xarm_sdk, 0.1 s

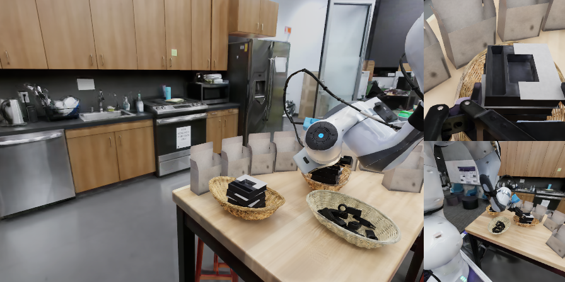R 552 -210 103, 42 -76 -50, -87 -48 1, 88. Camera 77 516 423, 84 -45 -31, -47 -88 1
arm.set_servo_cartesian([551.6, -209.7, 103.3, 179.1, -60.2, -60.2])
arm.set_gripper_position(849)

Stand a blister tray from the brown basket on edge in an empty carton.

arm.set_servo_cartesian([552.1, -212.2, 101.1, 179.4, -60.1, -60.5])
